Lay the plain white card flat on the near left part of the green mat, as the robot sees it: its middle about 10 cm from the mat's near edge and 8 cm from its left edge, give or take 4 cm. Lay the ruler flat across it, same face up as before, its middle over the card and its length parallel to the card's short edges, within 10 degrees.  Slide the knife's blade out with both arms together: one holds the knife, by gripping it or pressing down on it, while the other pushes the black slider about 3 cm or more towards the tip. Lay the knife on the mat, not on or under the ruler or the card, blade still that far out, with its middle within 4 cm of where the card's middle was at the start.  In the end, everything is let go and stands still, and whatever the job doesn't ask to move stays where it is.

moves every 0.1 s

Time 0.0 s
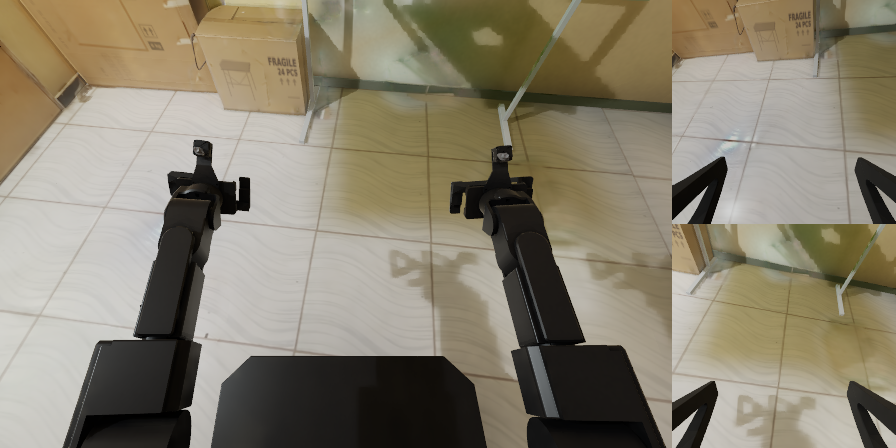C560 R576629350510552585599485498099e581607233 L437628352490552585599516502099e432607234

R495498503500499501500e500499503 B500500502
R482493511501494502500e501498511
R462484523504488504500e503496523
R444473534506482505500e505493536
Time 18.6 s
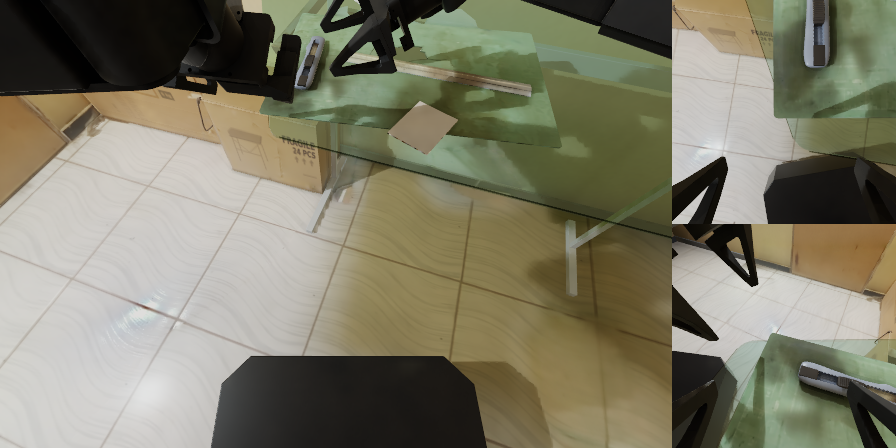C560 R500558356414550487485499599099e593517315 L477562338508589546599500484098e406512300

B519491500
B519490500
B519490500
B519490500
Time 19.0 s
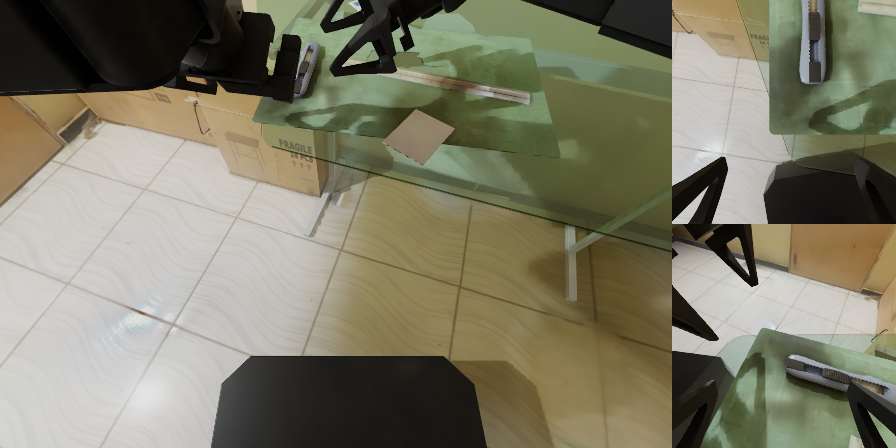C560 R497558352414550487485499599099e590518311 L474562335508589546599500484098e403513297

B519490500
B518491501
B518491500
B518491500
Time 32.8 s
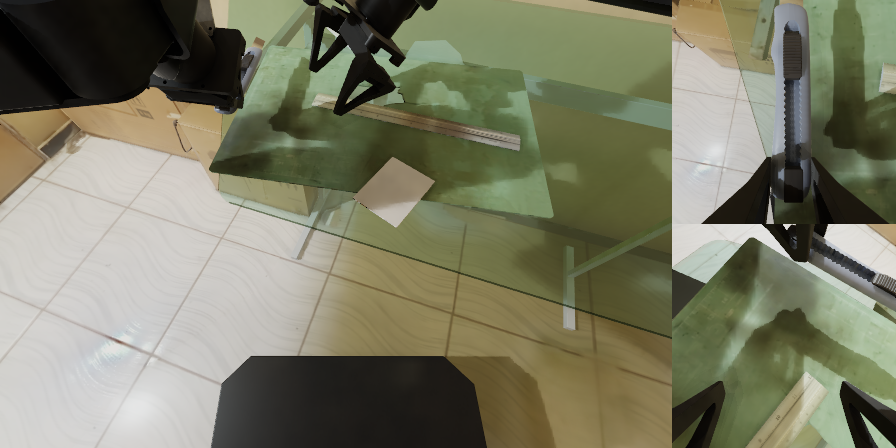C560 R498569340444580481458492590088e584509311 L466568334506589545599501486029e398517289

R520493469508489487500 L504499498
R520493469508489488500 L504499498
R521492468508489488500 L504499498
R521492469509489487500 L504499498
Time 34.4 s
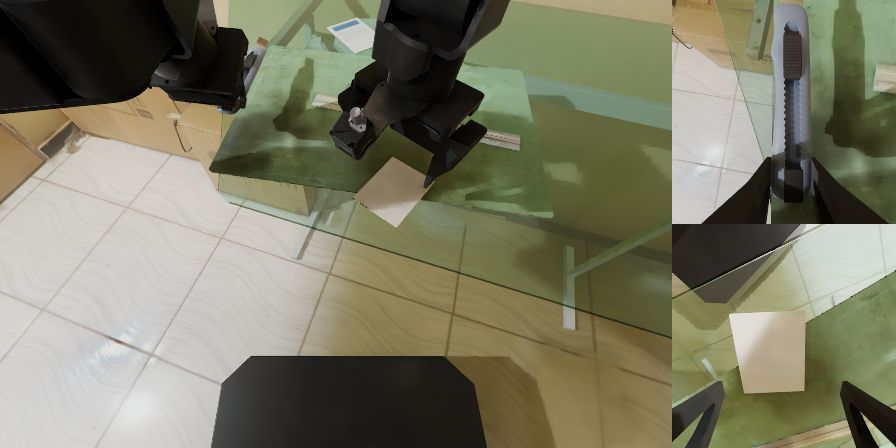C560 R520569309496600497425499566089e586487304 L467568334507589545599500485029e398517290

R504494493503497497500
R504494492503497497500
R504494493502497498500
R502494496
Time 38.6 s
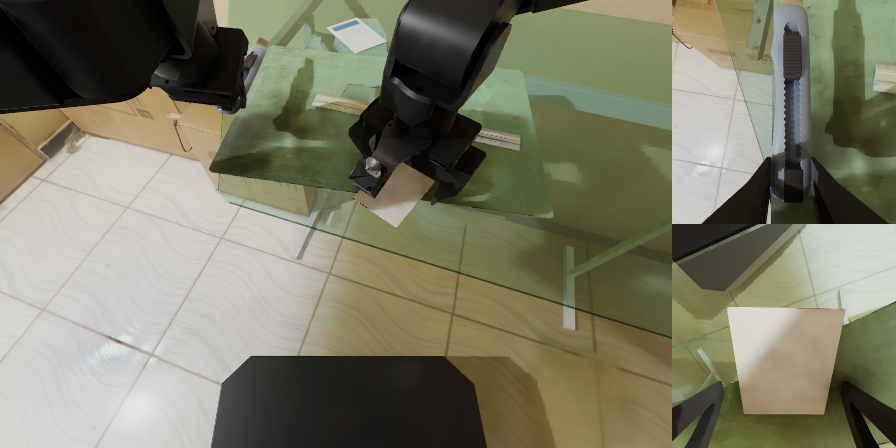C560 R523579309500600501421500562089e587493307 L467568334507589545599500485029e398517290

R501501503499501500465
R500501503500501500478
R500502502500501500491
R500502501500501500491
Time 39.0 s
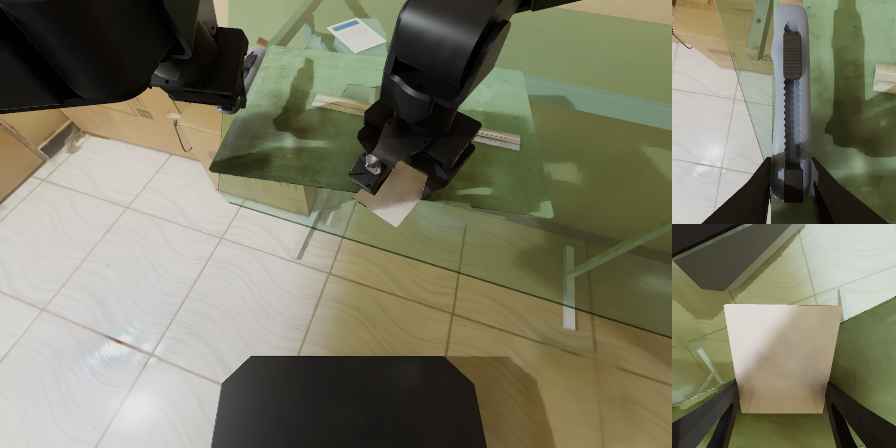C560 R523579310500600500422500562065e587493307 L467568334507589545599500485029e398517290

R500501501500501500491
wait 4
R503488498 L507500496500508500490
R506475496500502500490 L514501493500516500490
R514474494501508499490 L514501491500518500490
R518478492503514499490 L512501490500518500490
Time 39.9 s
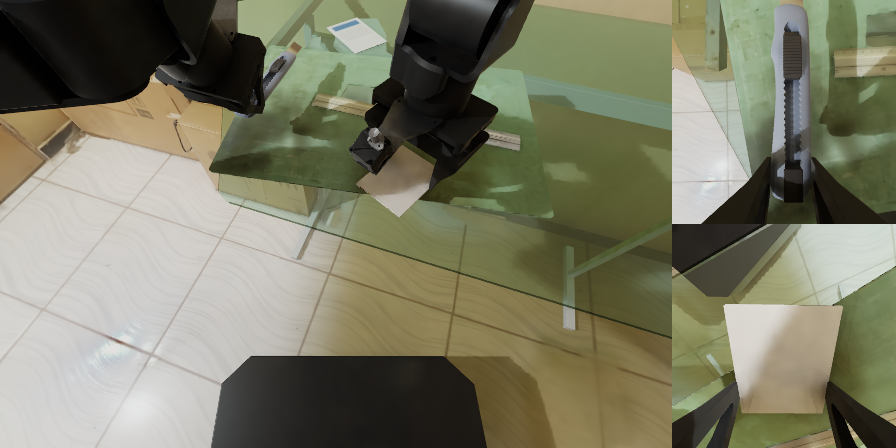C560 R526573309499600500430499571065e591488303 L475568332517589543593500462029e398517289

R525490484501515499490 L511502489500517501490
R527494479499514499490 L512503489500517501490
R527493478500515499490 L513502489500518500490
R526493479501515499490e535502481 L512503491500517500490
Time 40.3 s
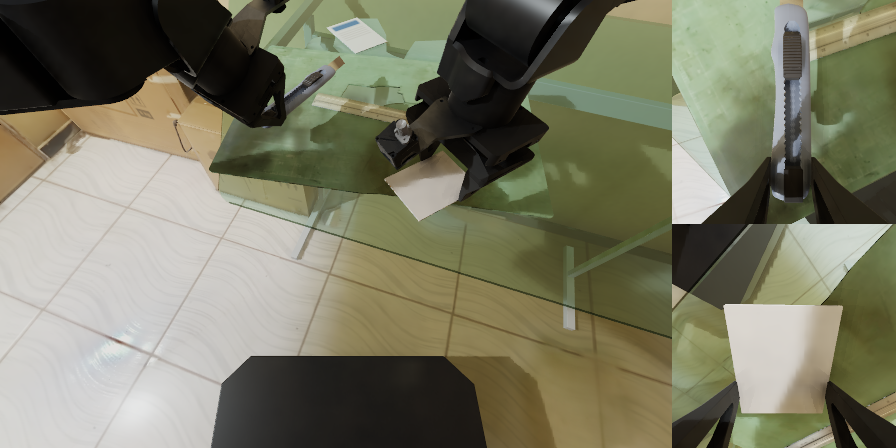C560 R534571305499600500448499585065e600485298 L482568328527589537580501441029e397517289

R526493477500515499490e537507480 L509503493500516501490
R523494477499515501490 L510504494500516501490
R523495476499514501490 L510503497500516501490
R524495476499515500490 L511502498500516501490
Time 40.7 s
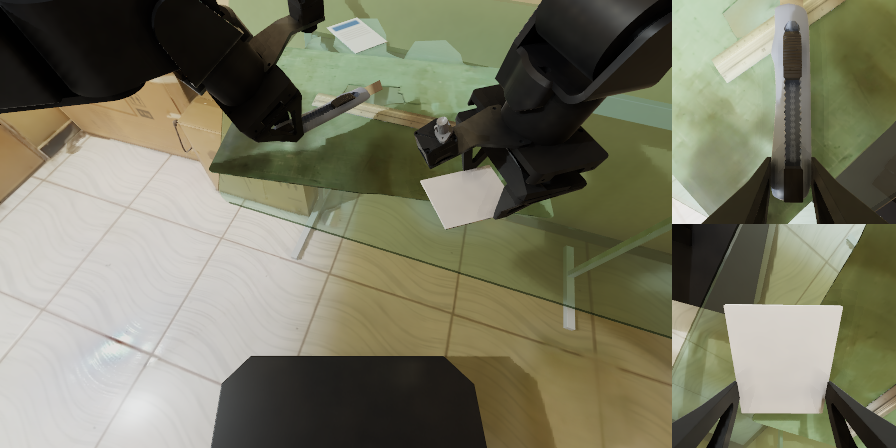C560 R543570300499600500471500596065e613488291 L488569322536589528561500421029e397517289

R525493477500515500490 L512502499500516501490
R524493478500515500490e530504472 L514501498501517500490
R524493478500515500490e530507471 L514500499501516500490
R522493479500515501490 L513500499501516501490
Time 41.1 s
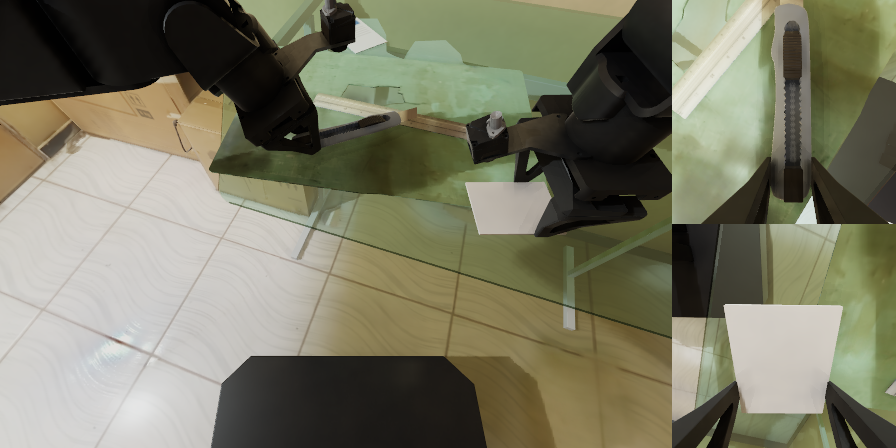C560 R554569294500600500497500600065e625490280 L494570318542589517537500407029e399517291

R521493478500515500490 L515499500501517501490
R522493479501515500490 L515499500501517500490
R521493479501514500490 L515500501501516500490
R520493479500514500490 L514501501501516501490
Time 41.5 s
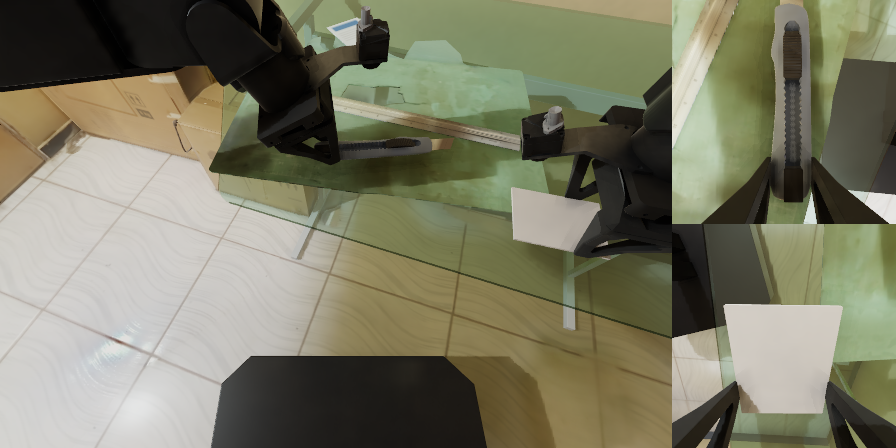C560 R564568287500600499525500597065e635493267 L502571314546589502506499400029e405517295

R510494485500507500490 L514501501502516501490
R502496492e506504490 L513502502502516501490
R499497496e502503498 L510507503502513501490
R497497496 L508509505501509501490
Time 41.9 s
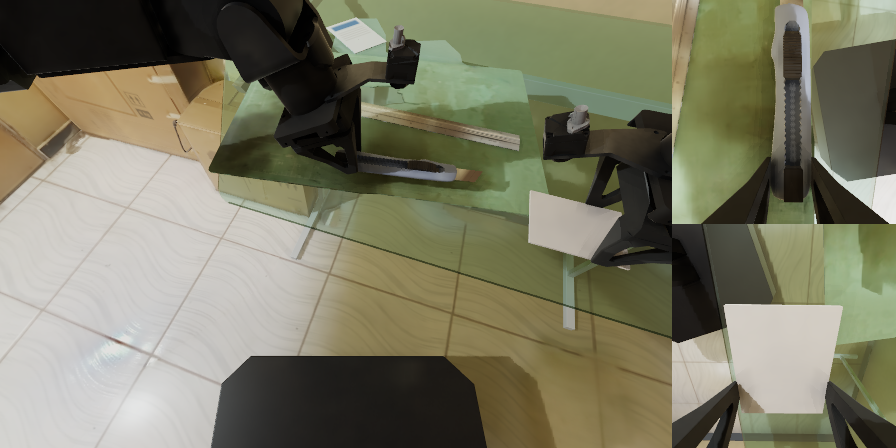C560 R567567285500600499530501595065e638495263 L508572312545589492483500401029e411517300

R498498496 L504508505501505501490
R498497497 L501510506
R499498497 L499511504
R499498499 L499513502
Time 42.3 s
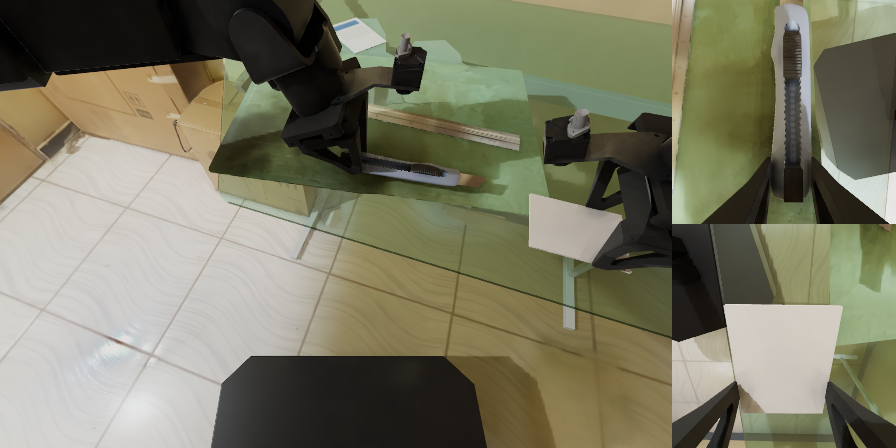C560 R566567284500600499529501596065e638495263 L509574312545589492479502402029e413517301

L499514501
L499513501
L498513502
L498511502
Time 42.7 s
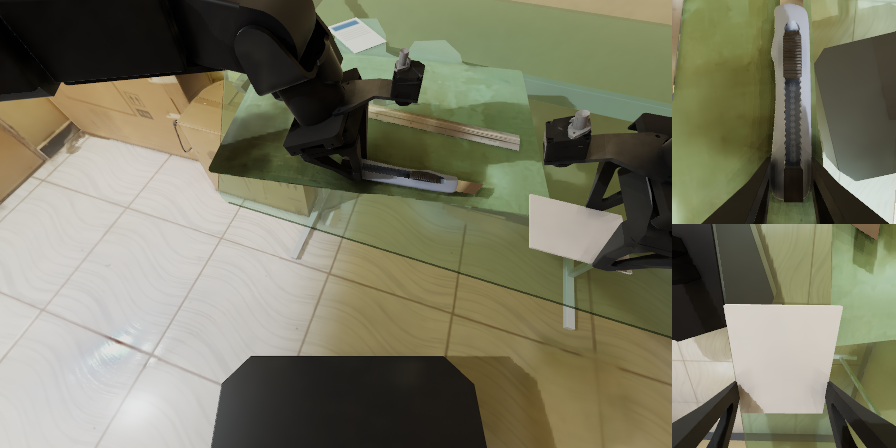C560 R566567284500600499529501596065e638495263 L510576312545589492479502402029e414519301

L498509502
L498507502
L498506502500499501519
L498505501499499501519
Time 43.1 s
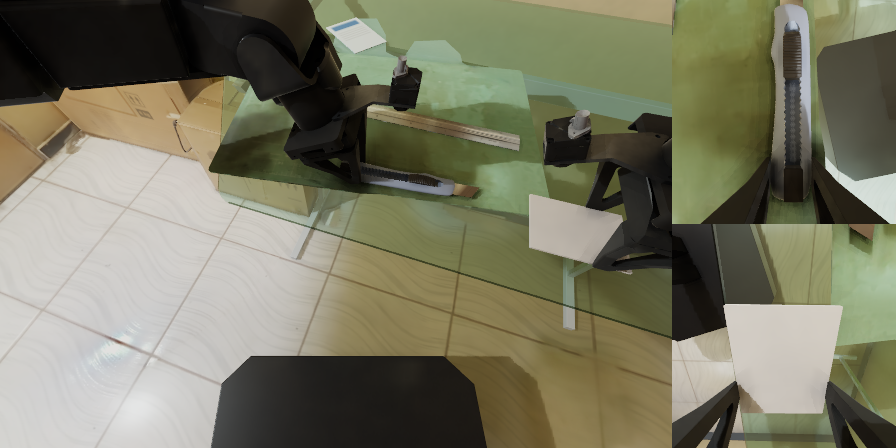C560 R566567284500600499529501596065e638495263 L509578312545589492480501402037e414519301

L499502501500500500518
hold
hold
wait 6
L502487503500500501506
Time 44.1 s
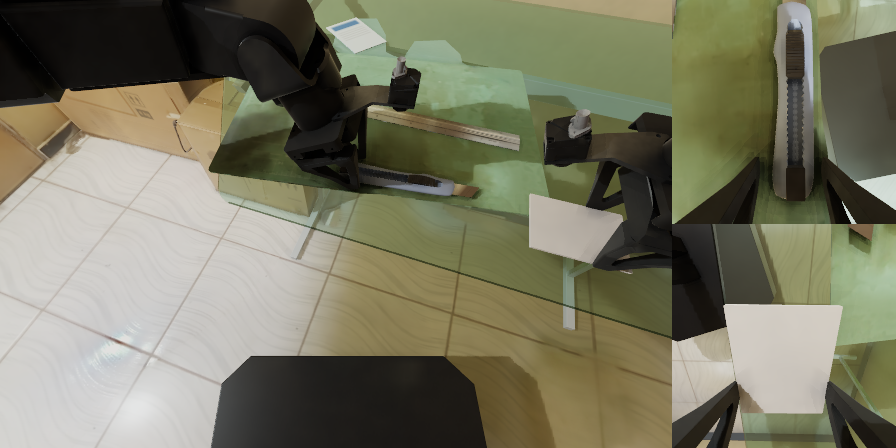C560 R566567284500600499529500596065e638495263 L509578313544589492480501402048e415519302

L505474506500500502506
L515472518503502507505
L524474530507504512500
L523483525505502509500
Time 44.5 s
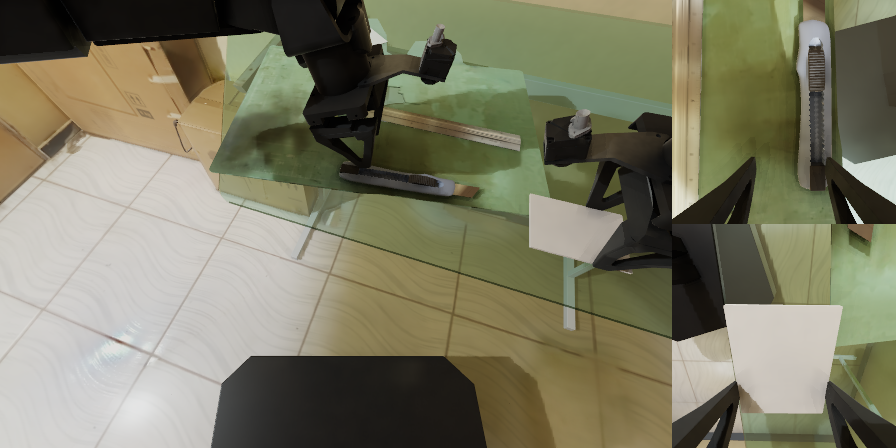C560 R566567284500600499529500596065e638495263 L514572318533594493477501403053e424513306

L520489524504501510500
L517491528504501513500
L522487529505501510500
L523486525504502508500
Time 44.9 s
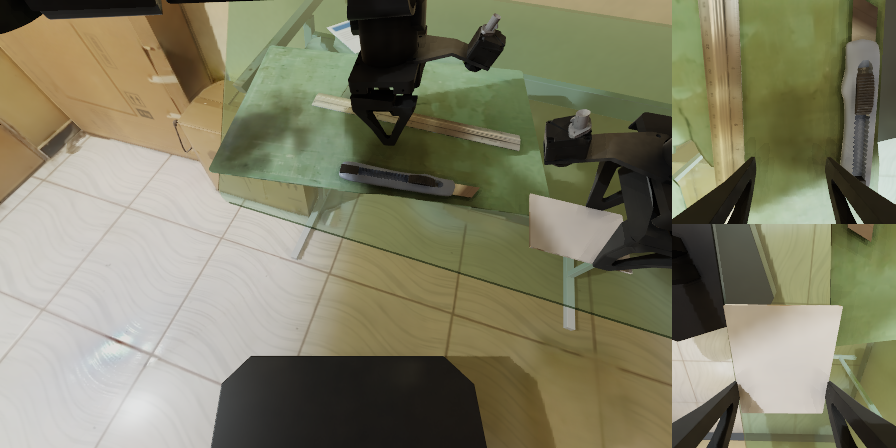C560 R566567284500600499529500596065e638495263 L521571326518598495473500404053e440507311

L514489523504501509500e539471502
L514490524504499508500e538469500
L513486519505501507500
L509489513503500503500
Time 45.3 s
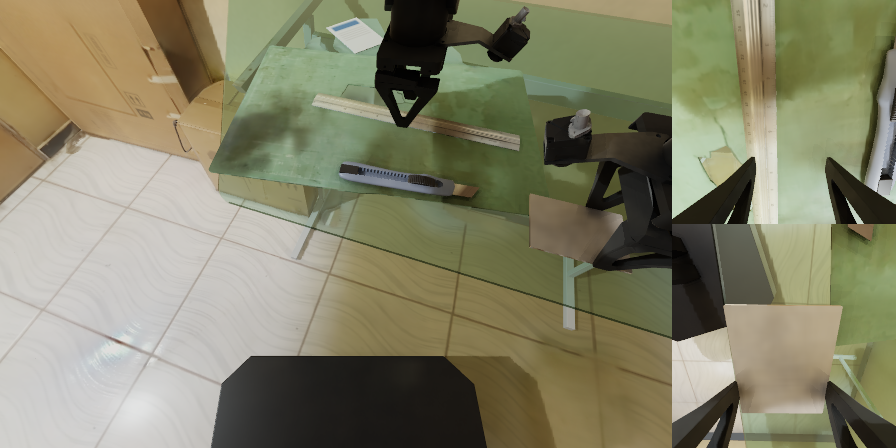C560 R566567284500600499529500596065e638495263 L526570333508600498471500404053e452500311

L505492510502499503500
L505491509502500503500e520479496
L509490508502501503500e524477495
L507487510504501504500
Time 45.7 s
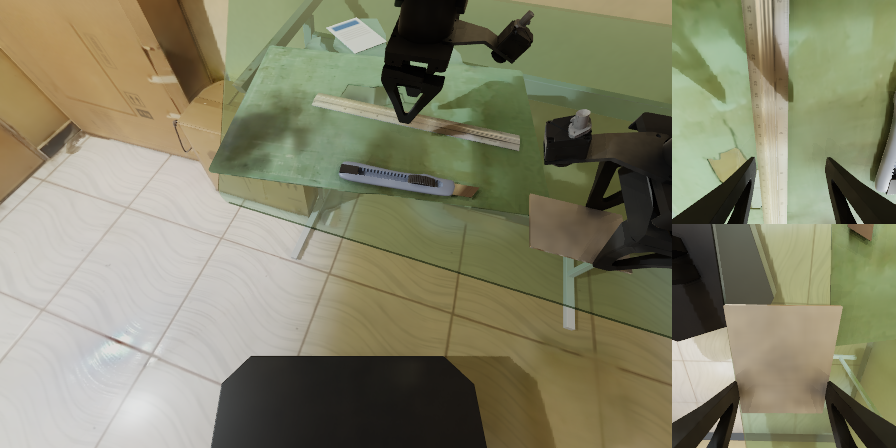C560 R566567284500600499529500596065e638495263 L527571335503600499470500404053e458497311

L508489510502500502500
L506491509502500503500
L507491507e518486495
L506491503e512486495
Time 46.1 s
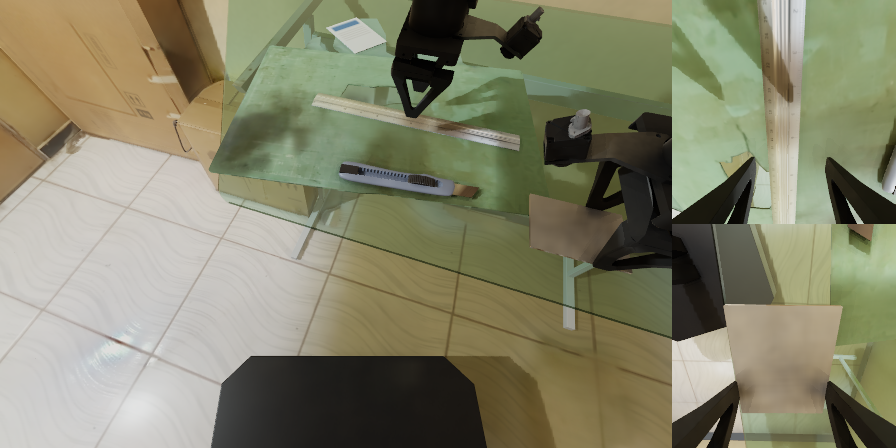C560 R566567284500600499529500596065e638495263 L529570337500600499470499405053e463495310

L501489505
L501490503
L502491502
L502491501
L502490501
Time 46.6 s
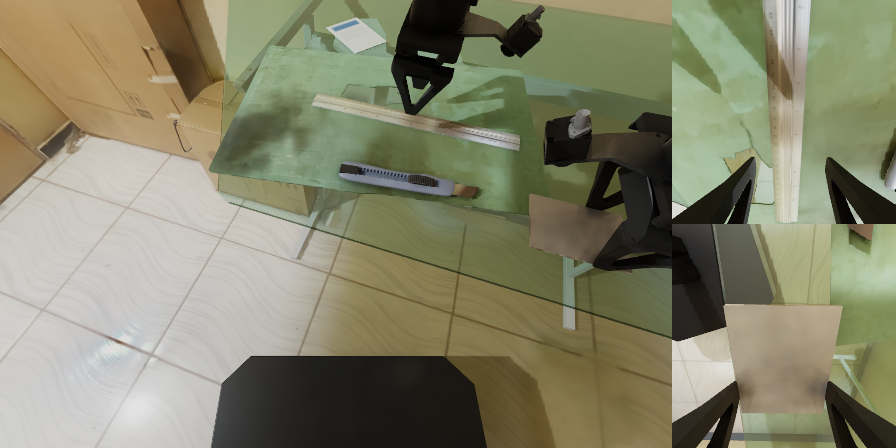C560 R566567284500600499529500596065e638495263 L529570338500600500470500405053e465494310

L502492501
L501495500
hold
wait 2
L501509500
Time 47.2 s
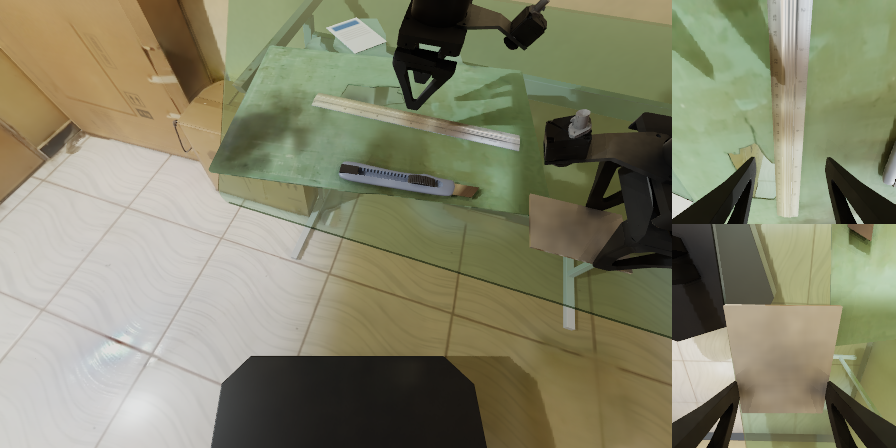C560 R566567284500600499529500596065e638495263 L529568338500600501470501405053e465493310

L501518500
L500518500
L500522498
L499523499499501501500
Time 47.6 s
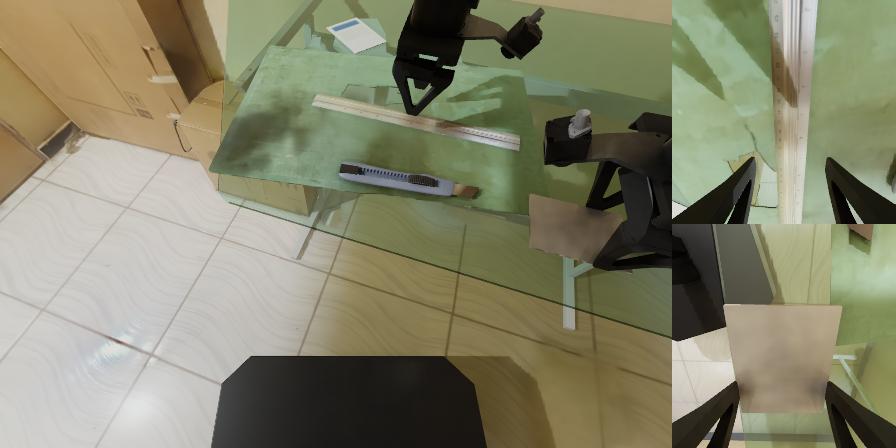C560 R566567284500600499529500596064e638495263 L530571339501600502469502405053e465494310

L499522499
L499519499
L499517500
L499517500
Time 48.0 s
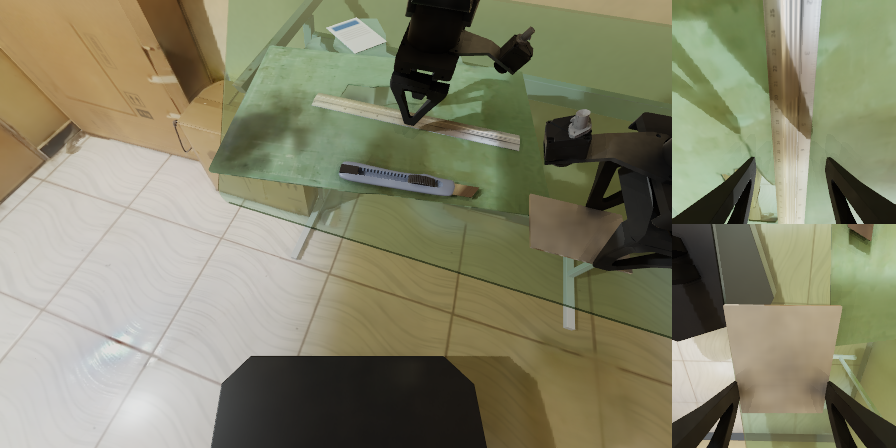C560 R566567284500600499529500596064e638495263 L530575339501600502469502405053e465497311

L499516499
L499516499
L499515499
L499514499
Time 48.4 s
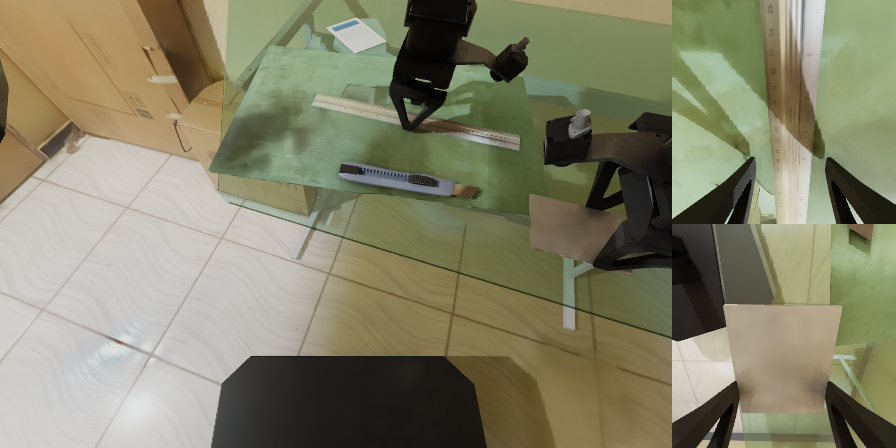C560 R566567284500600499529500596064e638495263 L530578339501600502469502405053e466498311

L499511499
L499509499
L499509500
L499509500
L499509500
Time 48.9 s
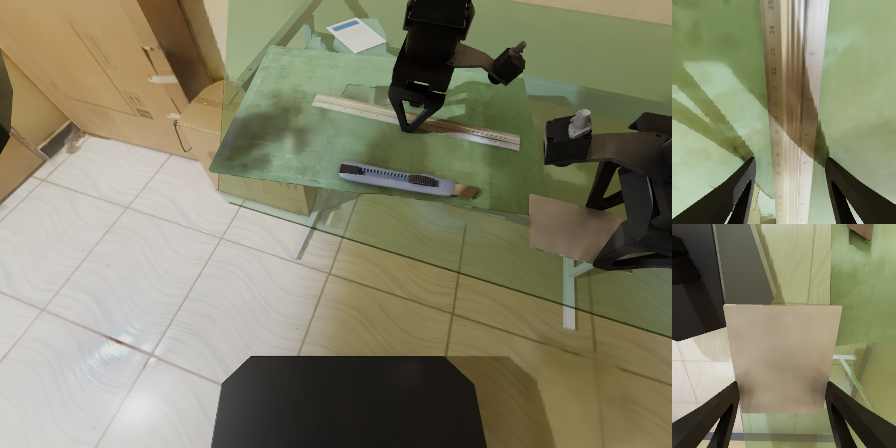C560 R566567284500600499529500596064e638495263 L529579339500600502469502405053e466499311

L499507498
L499506498
L499506498
L499506498
L499506498
L499506498
L499506498
L499506498
L499506498
L499506498
L499504498
L499501498
L499501498499500501467
L500501498499500500467
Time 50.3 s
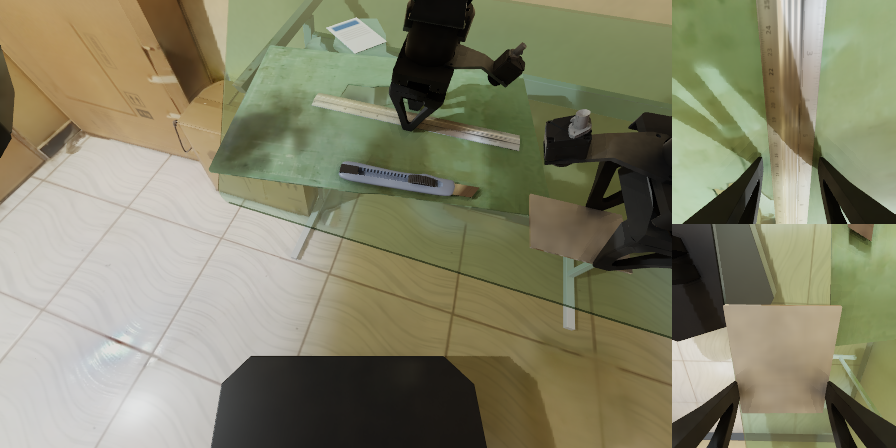C560 R566567284500600499529500596064e638495263 L529579339500600501468501405037e466499311

L500501499499499500479
L499501500499499500490
L499501500499499500490
L499501500499499500490
hold
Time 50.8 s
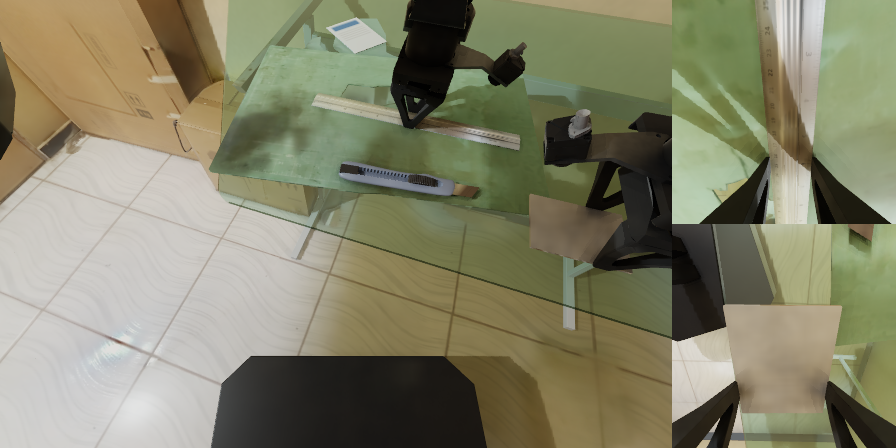C560 R566567284500600499529500596064e638494263 L529579339500600501469501405031e466500311

hold
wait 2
R487500508 L496488502
R475501516 L492475504500498500490
R478501513 L494474506
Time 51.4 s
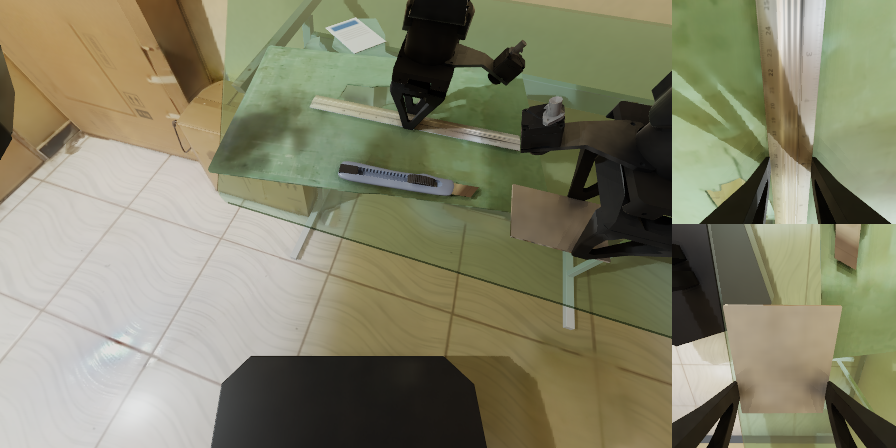C560 R560566287500600501528499596064e633492270 L528578338499600498471497404031e465499311

R479503515 L484475514504495499490
R475504518 L477478517503490499490
R467504523 L470479518502488500490
R479503515 L481482511503494500490
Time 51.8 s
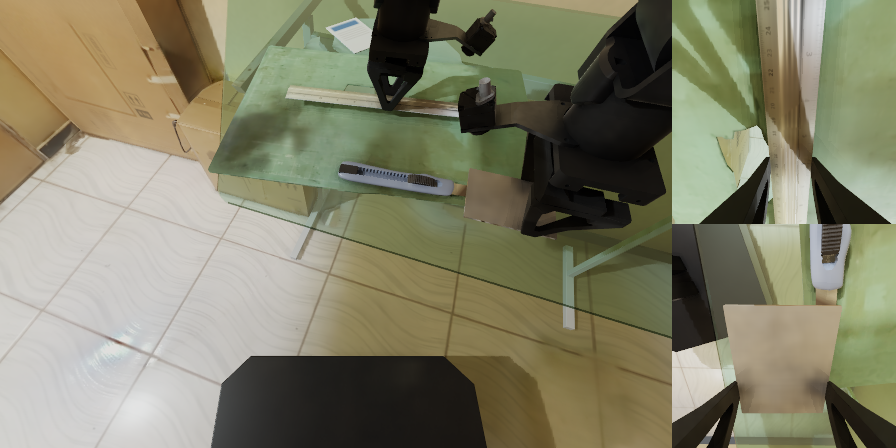C560 R551567293501600501527499596064e623489282 L520575344499600498485498401031e459497311

R480503516 L482483511503494499490
R475504518e472493524 L477484513502492500490
R466505523e462492531 L469483517502489500490
R480503517 L478483514503493499490
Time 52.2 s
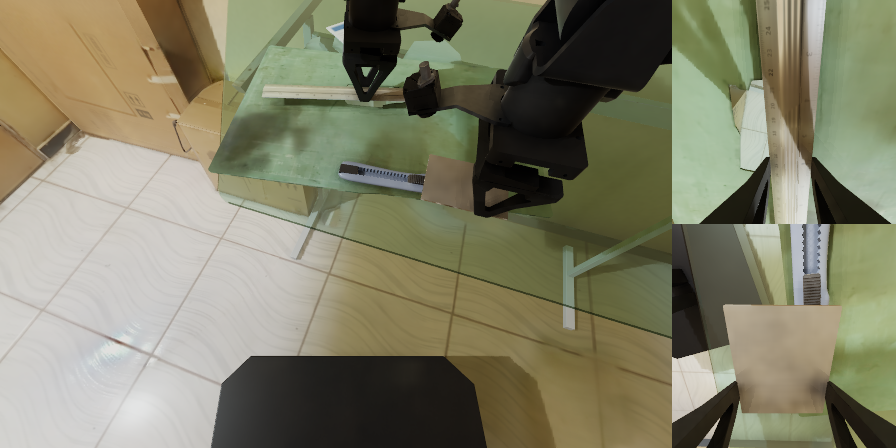C560 R541567299500600500527500596064e612487291 L511574348499600498498498400031e453497311

R481503517 L479481514503493499490
R475503519 L477482516503491499490
R466504523 L470481520503489499490
R477504516 L478482515503492499490
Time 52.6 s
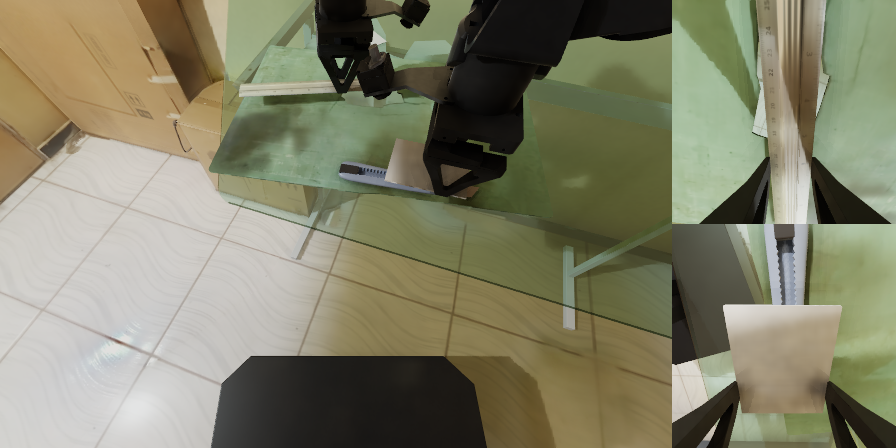C560 R533567305501600500527499596064e603487297 L503574351499600497508497400031e447496310

R478503517e476497512 L478481518503491500490
R473504519e471497514 L476480520503490500490
R467504525 L468480525504487499490
R479503517 L476480519504490499490
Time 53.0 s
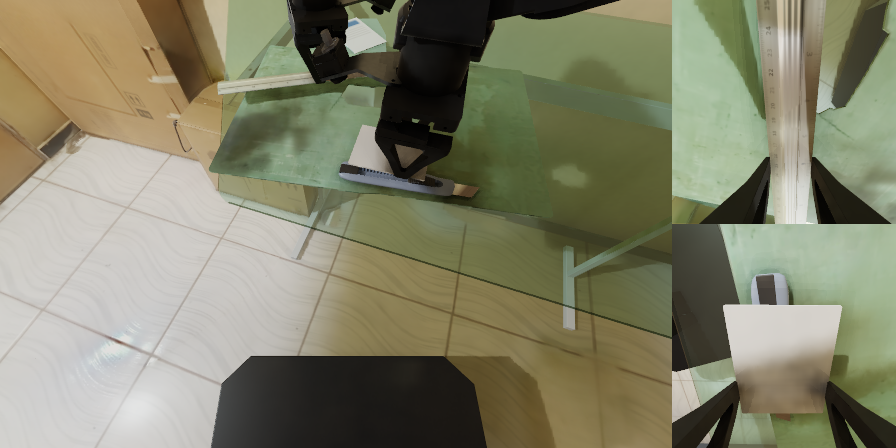C560 R521568312501600501528499596064e591486302 L493573357499600497523498403031e442496309

R479503518 L475480519504490499490
R474505518 L474479520503489499490
R467505522 L468479524504487499490
R466504522e464501511 L464480527504486499490
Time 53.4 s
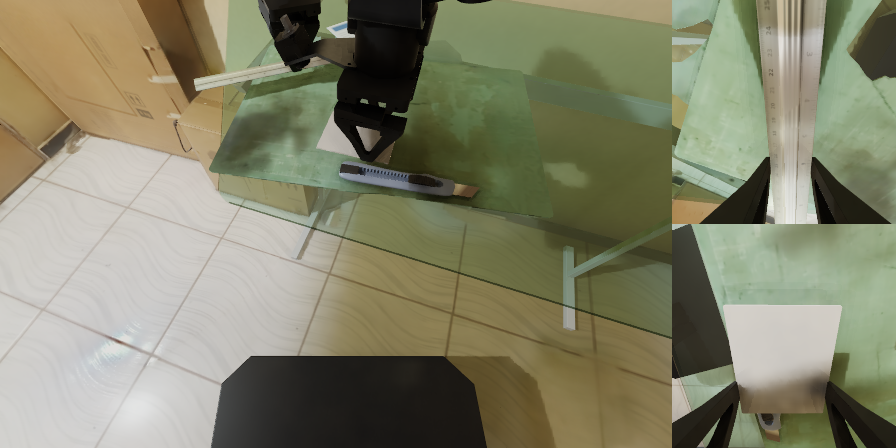C560 R512568318500600500528500596064e582487306 L483572363499600498537498407031e438496308

R468504524e464500509 L464480525503486499490
R474504523 L472482521503488499490
R475504522 L475484518503489499490
R472504522 L476485516503490499490
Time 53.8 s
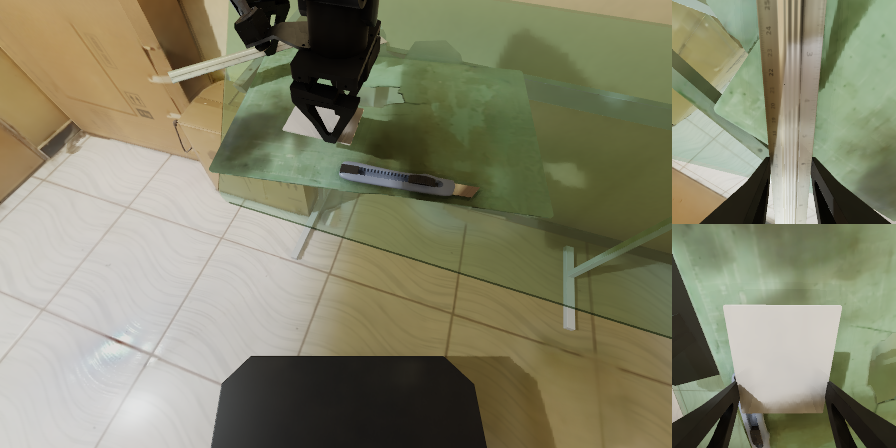C560 R501568326500600501528499596064e570487308 L473570369499600499551499414031e435497307

R478506516 L482485513503493499490
R478506515 L490487508502497499490
R479506515e475503502 L497489504
R481506515e477502502 L500489503
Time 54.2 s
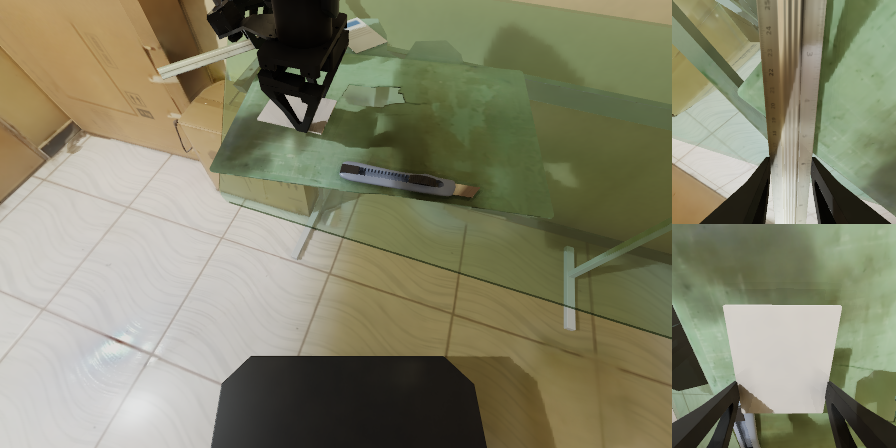C560 R492570330500600500528500596064e562489309 L469569371499600499555500417031e434497307

R487510511 L500490503
R492513509 L500490503
R494516509 L501490502
R496514504 L501490502
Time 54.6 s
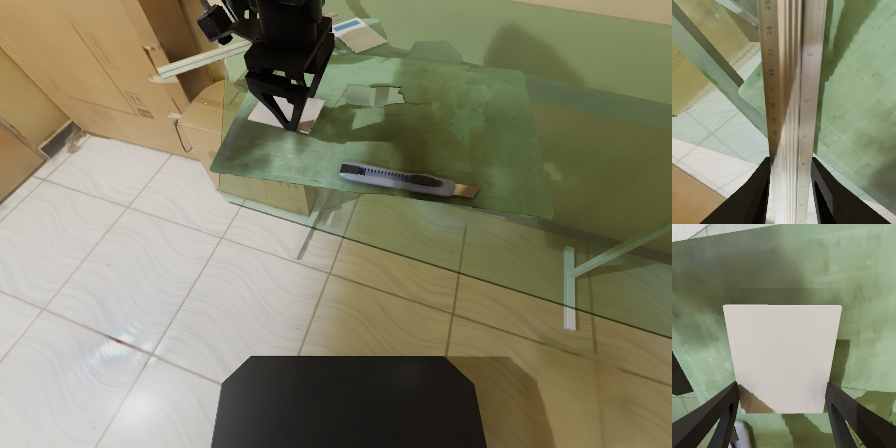C560 R489572333500600500529500596064e557490310 L469569371499600499555500417031e434497307

R497512502 L500493501
R499511503 L500493501
R499514502 L500493501
R499515500 L501494501
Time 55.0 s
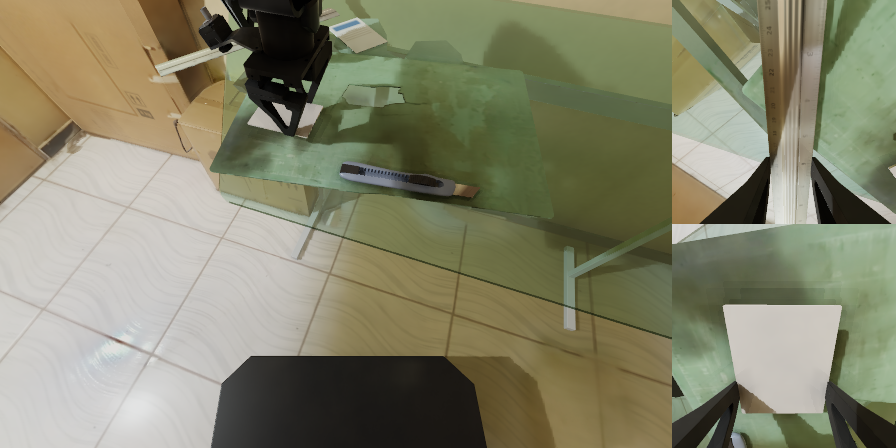C560 R488575334500600500529500596064e556492311 L469567371500600500555500417031e433496307

R500514500 L501497501
R500513501
R500511501
R500508501
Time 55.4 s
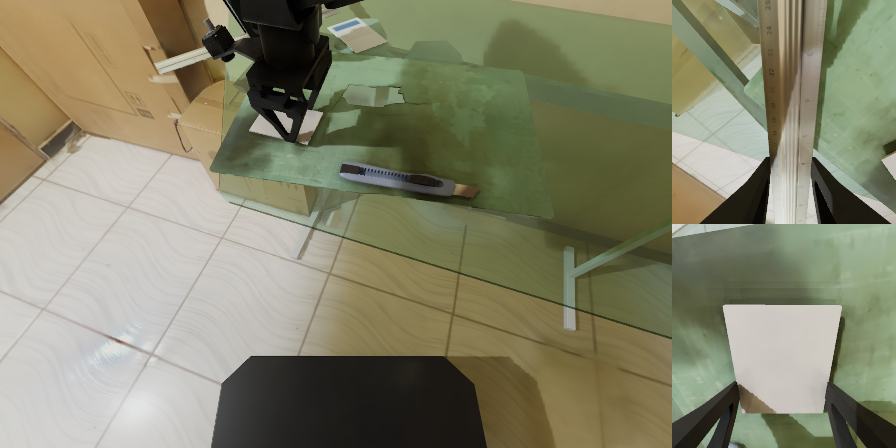C560 R488577333500600500529500596064e555494311 L469567372500600500555501417031e433496307

R500506501
R500506501500500500520
R500506501500500500520
R501506501500501500515
